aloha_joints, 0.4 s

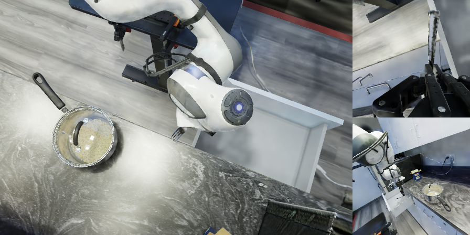R joints -16 50 53 -114 -56 118 94, 450 283 26, -11 -22 -97, 41 88 -25, 7. Camera 653 296 823, -23 -8 -97, -34 94 0
[-0.276, 0.878, 0.927, -1.982, -0.975, 2.063, 1.643, 0.09]

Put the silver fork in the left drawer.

[-0.097, 0.913, 0.883, -1.946, -1.028, 1.986, 1.674, 0.00]
